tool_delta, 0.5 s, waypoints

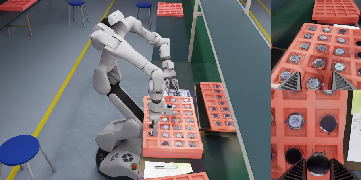R 117 1154 1232, -1 100 0, -1 0 -100, 41. L 262 1095 1566, 15 60 -79, -98 0 -18, 55. Base. Head 0 55. Camera 1309, 0 56 83, 100 0 0

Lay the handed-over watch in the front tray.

R489520518500501503495 L500500500500500500502 B500500500
